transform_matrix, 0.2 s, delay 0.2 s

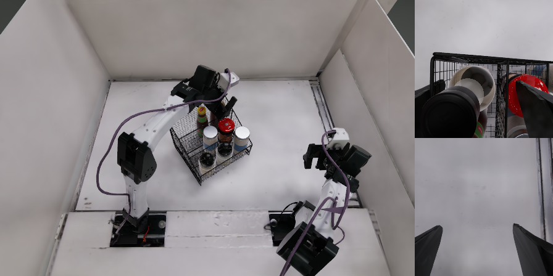R 228 -388 133, 83 2 -56, 2 -100 0, 91. L 417 -19 213, 44 -62 -65, -83 -56 -2, 92. Camera -147 33 940, 49 0 -87, -1 -100 -1
right matrix: 0.563 0.020 0.826 0.228 0.010 -1.000 0.018 -0.388 0.826 -0.002 -0.563 0.133; gripper: 0.091
left matrix: 0.356 -0.826 0.437 0.417 -0.549 -0.564 -0.618 -0.019 0.756 -0.020 -0.654 0.213; gripper: 0.092

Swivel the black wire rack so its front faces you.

left matrix: 0.349 -0.848 0.398 0.385 -0.554 -0.529 -0.642 0.015 0.755 0.004 -0.655 0.252
